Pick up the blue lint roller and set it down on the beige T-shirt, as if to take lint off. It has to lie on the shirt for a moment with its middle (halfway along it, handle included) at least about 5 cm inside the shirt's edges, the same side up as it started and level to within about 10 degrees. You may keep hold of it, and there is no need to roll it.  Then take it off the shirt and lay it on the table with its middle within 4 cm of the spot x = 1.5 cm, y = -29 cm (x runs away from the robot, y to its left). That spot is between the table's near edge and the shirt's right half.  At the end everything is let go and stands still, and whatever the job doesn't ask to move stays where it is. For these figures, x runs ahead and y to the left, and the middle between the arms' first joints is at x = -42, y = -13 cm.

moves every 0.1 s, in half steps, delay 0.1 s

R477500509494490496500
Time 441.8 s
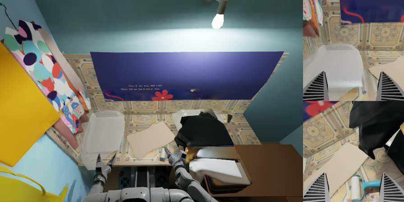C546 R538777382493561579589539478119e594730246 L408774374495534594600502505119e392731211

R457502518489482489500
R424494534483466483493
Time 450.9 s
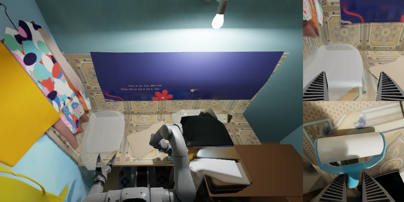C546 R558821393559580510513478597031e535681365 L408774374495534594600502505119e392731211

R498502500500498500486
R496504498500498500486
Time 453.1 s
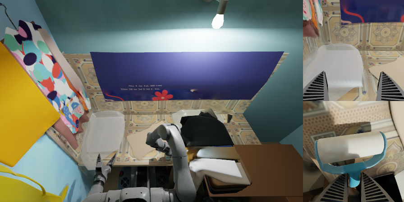C546 R549817395559580510510480597028e530679365 L408774374495534594600502505119e392731211

R422456602504462498490
R424472608502452500490
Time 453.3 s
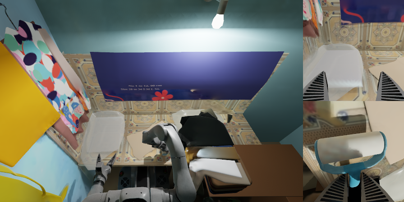C546 R541812404558580517500479598028e526677364 L408774374495534594600502505119e392731211

R424484612502446500490
R428500606500454500490
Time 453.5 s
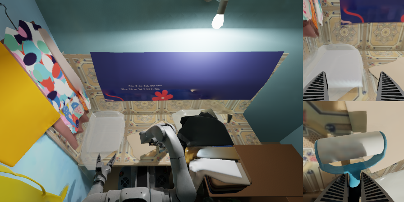C546 R533810415553580528482478596028e523676363 L408774374495534594600502505119e392731211

R438510603500464500490e496528508
R451522584502478500490e503550514
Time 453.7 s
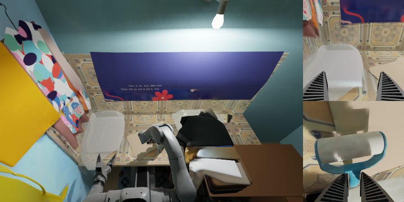C546 R526810426548580536467478592028e521677363 L408774374495534594600502505119e392731211

R467536552500494500490
R478536531
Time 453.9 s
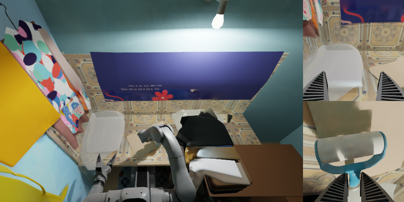C546 R521813433546580540461478590028e521682364 L408774374495534594600502505119e392731211

R489532521
R499524510e514538509
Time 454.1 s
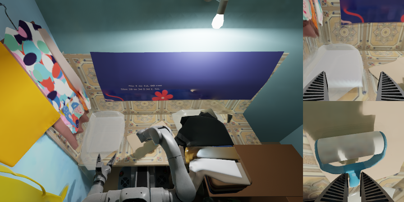C546 R519815435546580539461478590028e520686365 L408774374495534594600502505119e392731211

R502518506e520532507
R508510500
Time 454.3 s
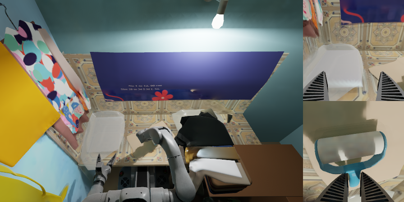C546 R518818437545580540460478589028e520690365 L408774374495534594600502505119e392731211

R506500502
R502496504
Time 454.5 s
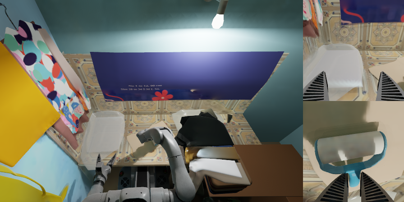C546 R518820436546580539461478589028e521692366 L408774374495534594600502505119e392731211

R502496504
R502496504
R502496504
R502498504
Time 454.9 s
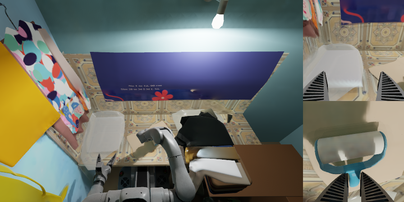C546 R518820436546580539461478590028e521692366 L408774374495534594600502505119e392731211

R502498502
hold
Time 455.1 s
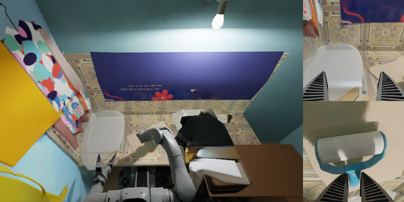C546 R518819437546580539461478589028e521692366 L408774374495534594600502505119e392731211

hold
hold
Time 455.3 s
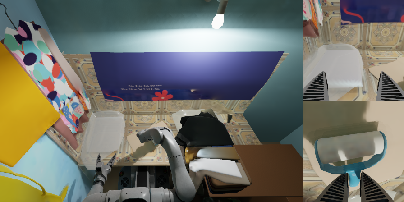C546 R519819437546580539461478590028e521692366 L408774374495534594600502505119e392731211

hold
R500502500
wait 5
Re478482493
Re453468485
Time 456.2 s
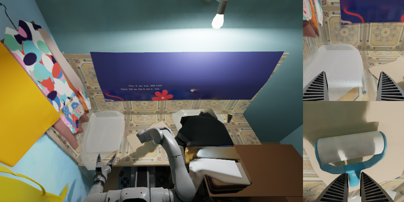C546 R519819437546580539461478590028e521692366 L408774374495534594600502505119e392731211

R494500500e441462479
R488498499
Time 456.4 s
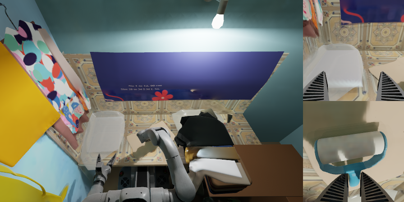C546 R520820437547579539462478590028e516689364 L408774374495534594600502505119e392731211

R488498501
R496500500
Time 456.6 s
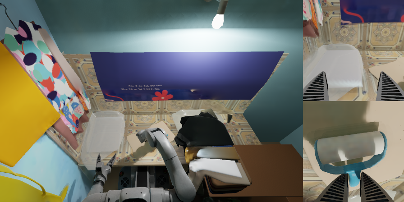C546 R519820437546579540461478589028e513687363 L408774374495534594600502505119e392731211

hold
hold
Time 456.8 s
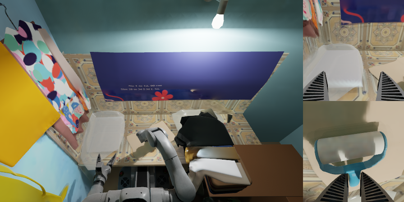C546 R519820437546579540461478589028e513687363 L408774374495534594600502505119e392731211

hold
hold
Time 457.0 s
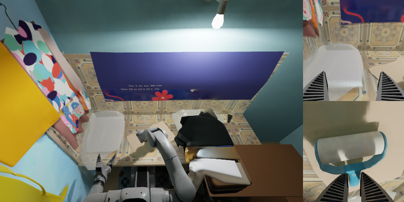C546 R519820437546579540461478589028e513687363 L408774374495534594600502505119e392731211

hold
hold
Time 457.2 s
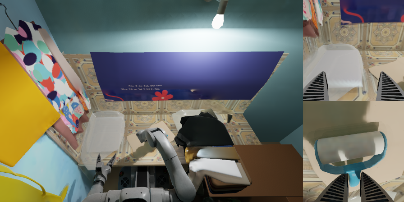C546 R519820436546580539461478589028e513687363 L408774374495534594600502505119e392731211

hold
R500502502
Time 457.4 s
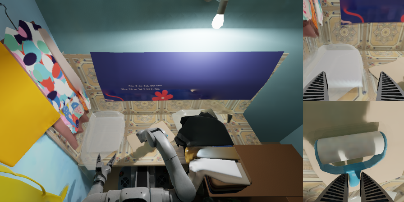C546 R519820437546580539461478590028e512687363 L408774374495534594600502505119e392731211

R500504502
R500504500
R500504498e516508507
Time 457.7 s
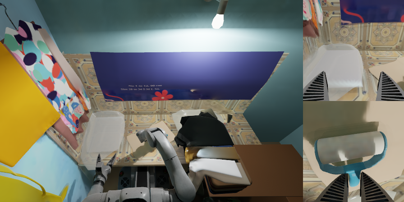C546 R519820437546579540461478589028e512687363 L408774374495534594600502505119e392731211

R500504498e516508507
R504506494
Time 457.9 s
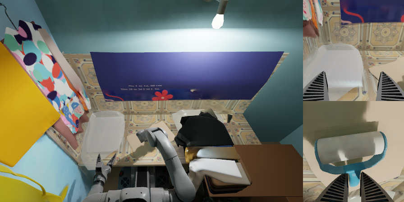C546 R518819437546579540461477589028e513687363 L408774374495534594600502505119e392731211

R502506494
R502504494
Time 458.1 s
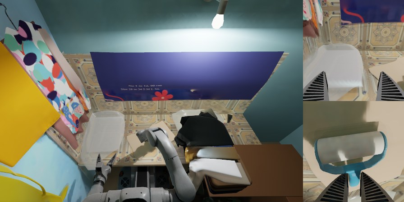C546 R518820437546579540461477589028e514688364 L408774374495534594600502505119e392731211

R502504496
R500502496
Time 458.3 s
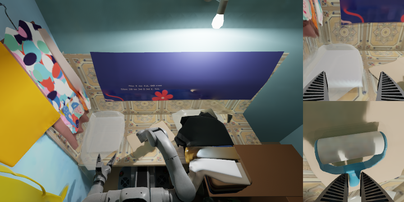C546 R519820437546579540461478589028e514688364 L408774374495534594600502505119e392731211

R498502496
R498502496
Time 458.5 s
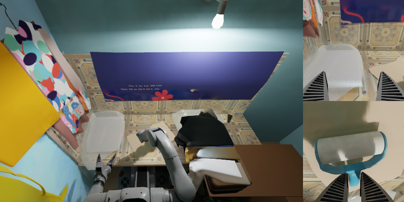C546 R519820437546579540461478589028e514688364 L408774374495534594600502505119e392731211

R498502498
R498502498
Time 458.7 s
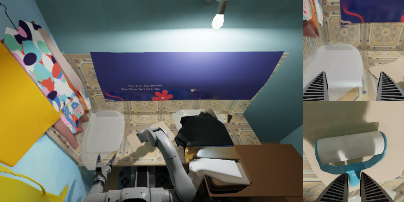C546 R519820437546579540461478589028e514688364 L408774374495534594600502505119e392731211

hold
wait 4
R496484496
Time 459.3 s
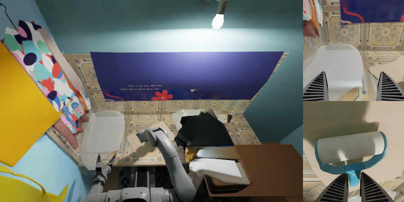C546 R519820437546579540461478589028e514688364 L408774374495534594600502505119e392731211

R496466492
R498450462500494502490e530442496
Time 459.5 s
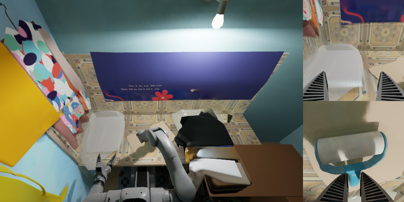C546 R519819435546580539461479590028e515686364 L408774374495534594600502505119e392731211

R501440438502490502490e542428494
R513452417504486500490
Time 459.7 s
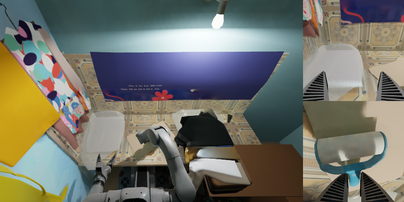C546 R517816429544581539458480589028e517681363 L408774374495534594600502505119e392731211

R513468403506486498490
R509490398504486498490
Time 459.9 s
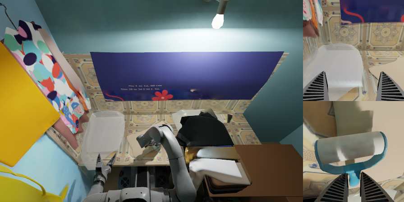C546 R518813422542581541455479587028e520676362 L408774374495534594600502505119e392731211

R509504408504486498490e520506505
R506516434502490500490e513524511
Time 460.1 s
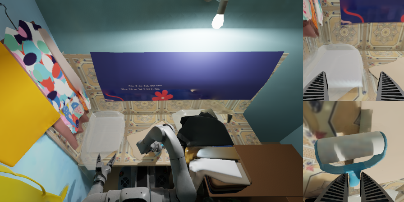C546 R519813408540580545450479584028e521674362 L408774374495534594600502505119e392731211

R507530452500492500490
R501530476
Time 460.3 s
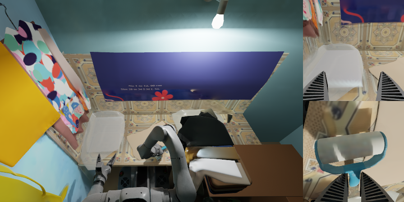C546 R519814402539580546448479582028e523676363 L408774374495534594600502505119e392731211

R501528488
R500520500
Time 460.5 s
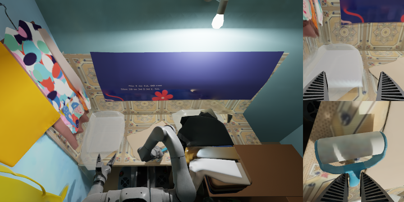C546 R519819398538580546446479581028e522680364 L408774374495534594600502505119e392731211

R504512506
R505504510
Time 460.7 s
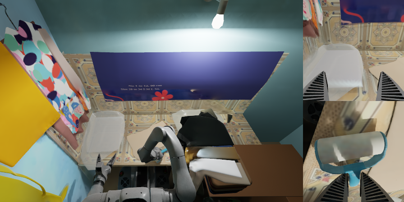C546 R519821397537581546446479581028e522681364 L408774374495534594600502505119e392731211

R506500508
R506498508
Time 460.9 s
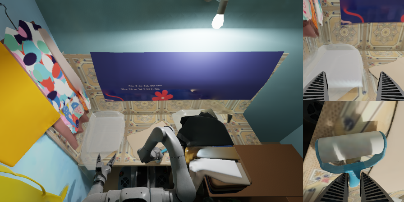C546 R519821398537580546446479581028e522682364 L408774374495534594600502505119e392731211

R506498508
R506498508
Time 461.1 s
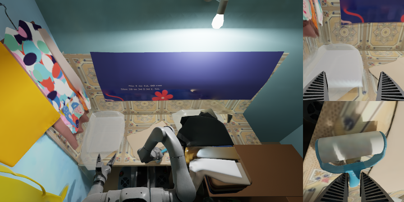C546 R519821398537580546446479581028e522682364 L408774374495534594600502505119e392731211

R504498508
R502498506
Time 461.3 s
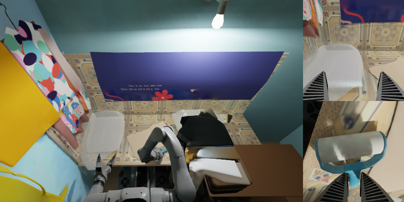C546 R519821398538580546446479581028e522682364 L408774374495534594600502505119e392731211

R500498504
hold
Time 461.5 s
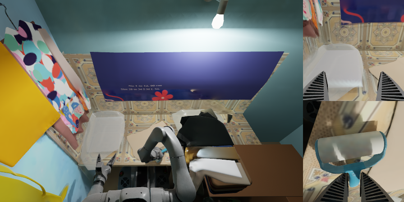C546 R519821398538580547446478581028e522682364 L408774374495534594600502505119e392731211

hold
hold
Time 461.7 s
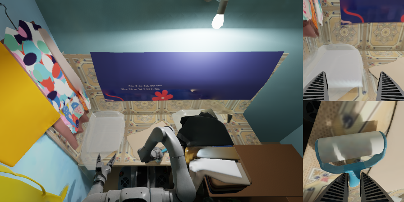C546 R519821398538580547446478581028e522682364 L408774374495534594600502505119e392731211

R500498502500500500530
R500498502500500500530
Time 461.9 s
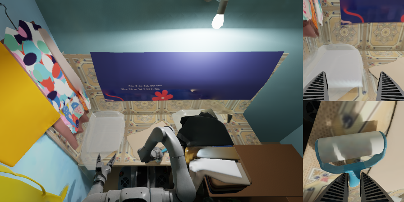C546 R519821398538580547446478581032e522682364 L408774374495534594600502505119e392731211

R500498500500500500520
R500496500
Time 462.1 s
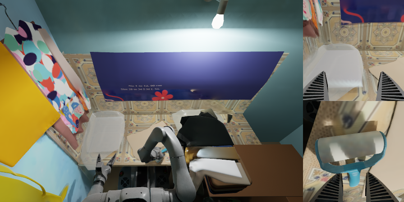C546 R519821398538580547446478581054e522682364 L408774374495534594600502505119e392731211

R500482500
R500468500
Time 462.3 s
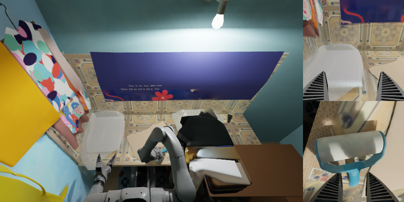C546 R520821399538580547446478581055e522682364 L408774374495534594600502505119e392731211

R496446500
R494428502
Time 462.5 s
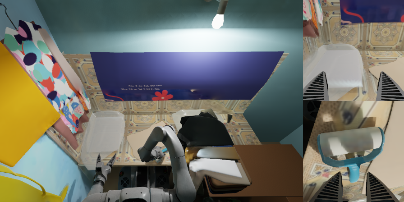C546 R520817398538580546446479582055e523678363 L408774374495534594600502505119e392731211

R494430506
R496440508
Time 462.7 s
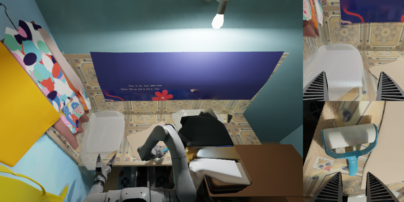C546 R520811398538580546446479582055e524673362 L408774374495534594600502505119e392731211

R496466506e495466486
R496486506e490484491
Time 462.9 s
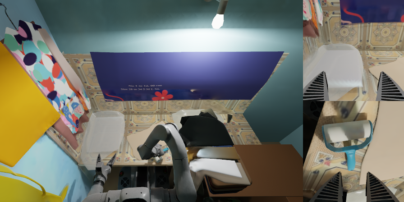C546 R520807398538580546446479582055e525669361 L408774374495534594600502505119e392731211

hold
R502498496
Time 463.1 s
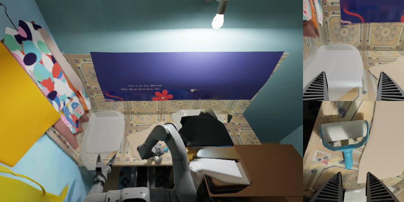C546 R519805399538580547446478581055e524667360 L408774374495534594600502505119e392731211

R502500496
R502500496
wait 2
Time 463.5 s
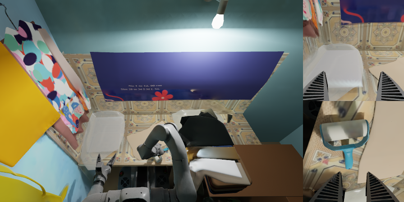C546 R519805399538580547446478581055e524667359 L408774374495534594600502505119e392731211

hold
hold
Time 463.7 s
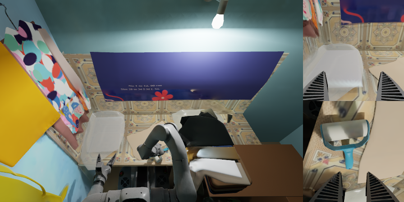C546 R519805399538580547446478581055e524667359 L408774374495534594600502505119e392731211

hold
hold
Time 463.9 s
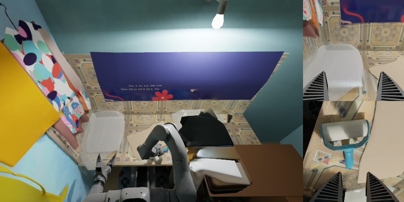C546 R519805399538580547446478581055e524667359 L408774374495534594600502505119e392731211

hold
hold
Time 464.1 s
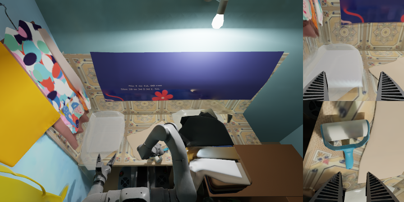C546 R519805399538580547446478581055e524666359 L408774374495534594600502505119e392731211

hold
hold
